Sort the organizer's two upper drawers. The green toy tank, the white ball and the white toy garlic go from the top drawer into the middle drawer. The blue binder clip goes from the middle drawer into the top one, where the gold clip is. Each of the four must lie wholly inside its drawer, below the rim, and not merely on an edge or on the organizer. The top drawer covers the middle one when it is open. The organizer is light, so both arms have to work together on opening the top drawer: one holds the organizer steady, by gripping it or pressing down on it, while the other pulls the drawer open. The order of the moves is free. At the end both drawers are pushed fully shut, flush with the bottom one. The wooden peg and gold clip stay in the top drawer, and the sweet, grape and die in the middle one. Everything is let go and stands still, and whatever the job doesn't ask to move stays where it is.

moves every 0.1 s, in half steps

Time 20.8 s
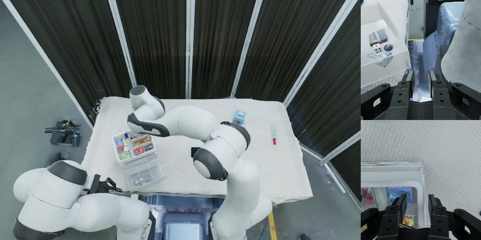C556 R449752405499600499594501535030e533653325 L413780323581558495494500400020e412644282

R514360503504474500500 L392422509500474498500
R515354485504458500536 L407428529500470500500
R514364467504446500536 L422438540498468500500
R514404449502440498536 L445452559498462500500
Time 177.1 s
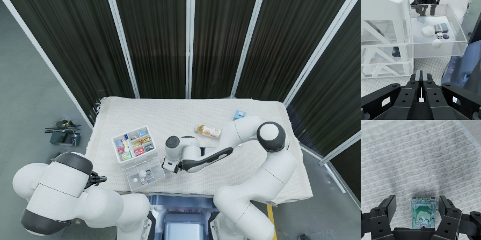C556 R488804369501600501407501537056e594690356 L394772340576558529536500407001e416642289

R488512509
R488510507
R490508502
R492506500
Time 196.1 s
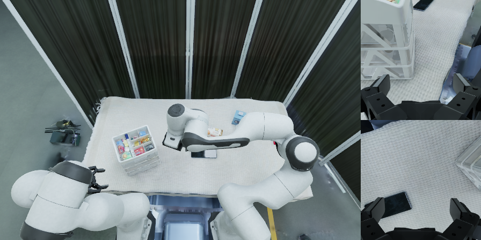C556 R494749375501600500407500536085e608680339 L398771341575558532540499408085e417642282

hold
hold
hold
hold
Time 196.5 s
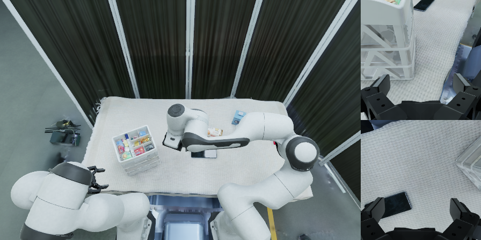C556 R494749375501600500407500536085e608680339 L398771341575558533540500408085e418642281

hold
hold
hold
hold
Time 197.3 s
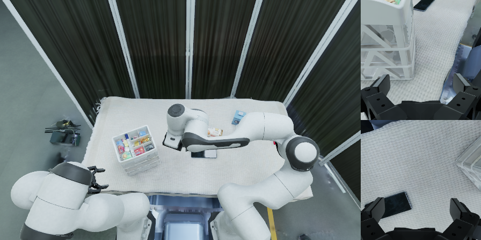C556 R494749375501600500407500536085e608680339 L398771341575558533540500408085e418642281

hold
hold
hold
hold
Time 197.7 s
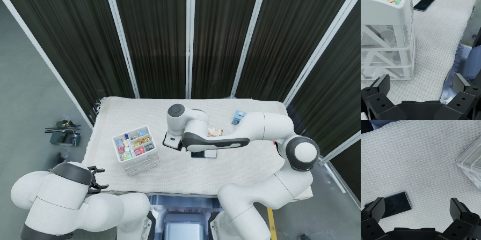C556 R494749375501600500407500536085e608680339 L398771341575558533540500408085e418642281

done
